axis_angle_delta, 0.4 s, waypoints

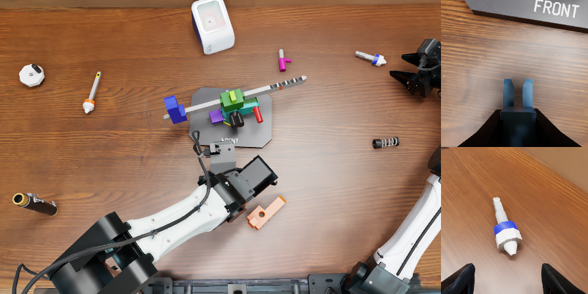R 539 -436 43, 61 63 -47, 76 -63 15, 51. L 252 37 45, 46 8 -88, 11 -99 -4, 21. Camera 49 44 896, 31 -1 -95, -2 -100 0

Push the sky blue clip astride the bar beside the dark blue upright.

right position: 0.0 0.0 0.0; gripper: 5.2
left position: 2.7 5.0 7.3; rotation: -0.70 -0.06 0.71 17.7; gripper: 0.0
